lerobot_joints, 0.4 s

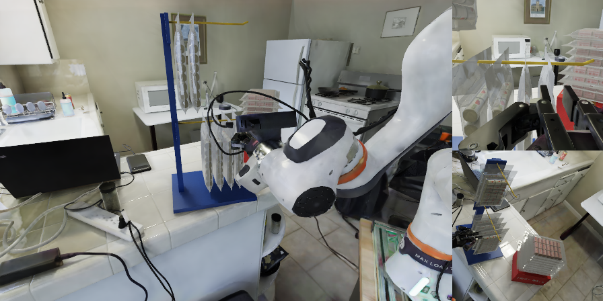R joints 2 -8 36 -140 -90 99 -47, 523 99 242, 70 -71 -1, -71 -70 0, 21. Camera 264 652 466, 46 -78 -42, -86 -51 0
{"j1.pos": 2.5, "j2.pos": -8.3, "j3.pos": 36.2, "j4.pos": -140.3, "j5.pos": -90.5, "j6.pos": 98.7, "j7.pos": -46.6, "grip.pos": 24}

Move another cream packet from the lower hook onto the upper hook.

{"j1.pos": 0.3, "j2.pos": -7.7, "j3.pos": 35.0, "j4.pos": -139.8, "j5.pos": -93.3, "j6.pos": 100.6, "j7.pos": -46.5, "grip.pos": 24}
